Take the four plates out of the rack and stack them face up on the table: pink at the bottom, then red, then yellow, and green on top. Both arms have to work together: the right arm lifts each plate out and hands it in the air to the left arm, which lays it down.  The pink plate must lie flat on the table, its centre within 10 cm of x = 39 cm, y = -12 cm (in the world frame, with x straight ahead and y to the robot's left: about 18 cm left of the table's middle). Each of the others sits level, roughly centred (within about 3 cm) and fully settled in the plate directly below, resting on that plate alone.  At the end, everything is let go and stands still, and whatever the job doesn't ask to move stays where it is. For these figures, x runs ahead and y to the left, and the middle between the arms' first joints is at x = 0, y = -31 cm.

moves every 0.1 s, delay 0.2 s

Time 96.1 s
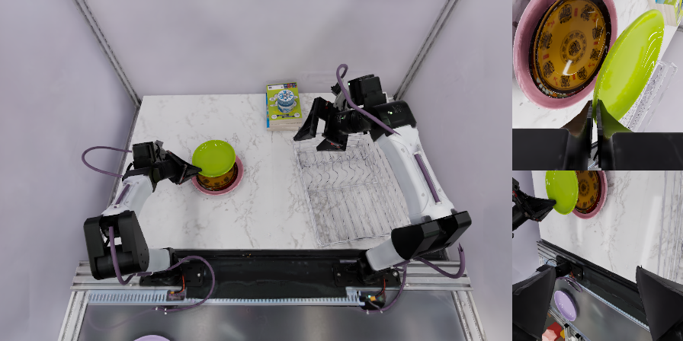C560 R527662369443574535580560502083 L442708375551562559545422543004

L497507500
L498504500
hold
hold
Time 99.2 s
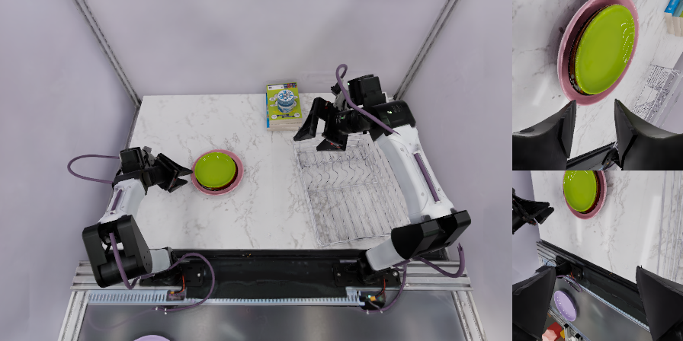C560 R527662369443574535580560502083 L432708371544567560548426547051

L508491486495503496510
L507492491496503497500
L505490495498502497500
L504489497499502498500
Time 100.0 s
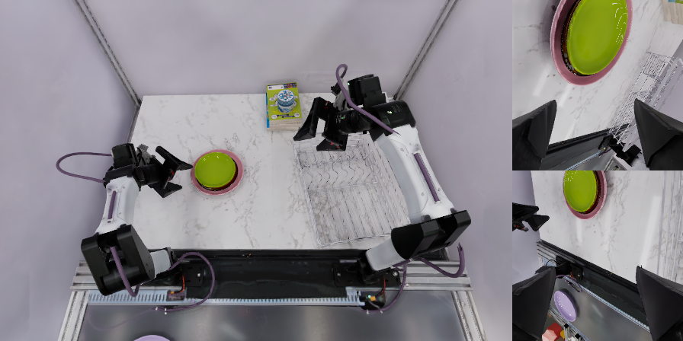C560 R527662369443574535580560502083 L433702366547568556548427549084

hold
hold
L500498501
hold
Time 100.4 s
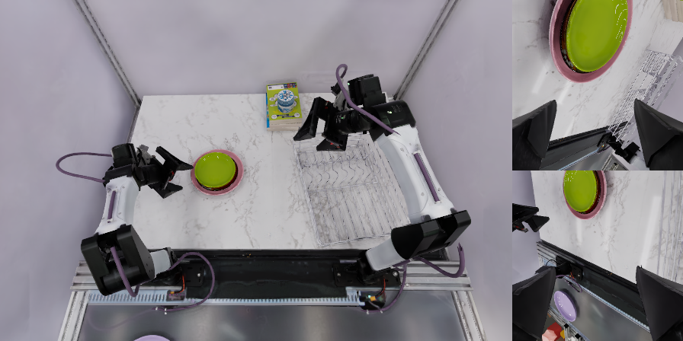C560 R527662369443574535580560502083 L433702366548569555548427550084

hold
hold
hold
hold
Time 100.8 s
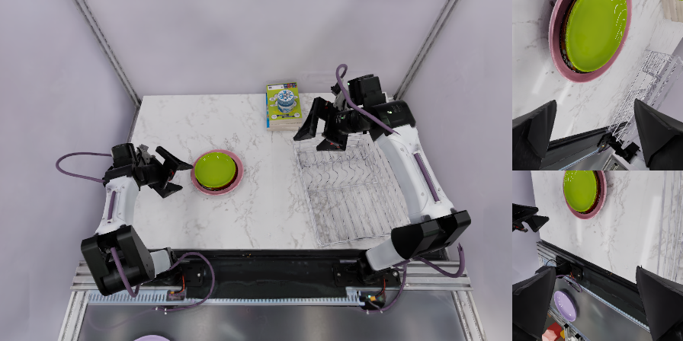C560 R527662369443574535580560502083 L433701366548568555548427549084

hold
hold
hold
hold
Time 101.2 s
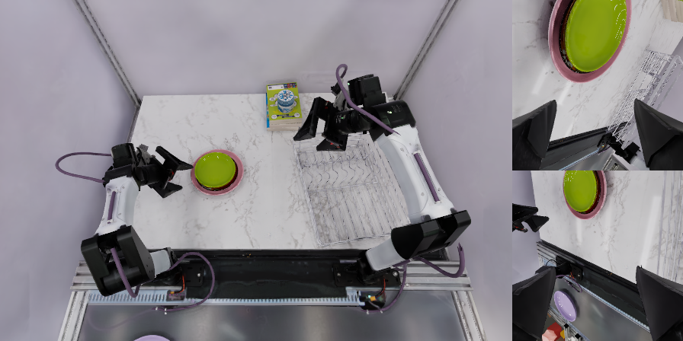C560 R527662369443574535580560502083 L433701366548568555548427549084

hold
hold
hold
hold
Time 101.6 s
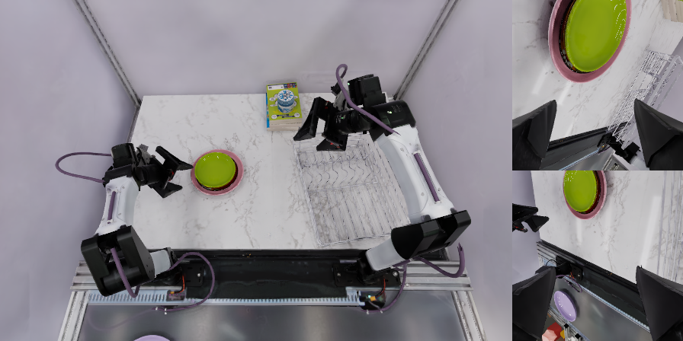C560 R527662369443574535580560502083 L433701366548568555548427549084

done
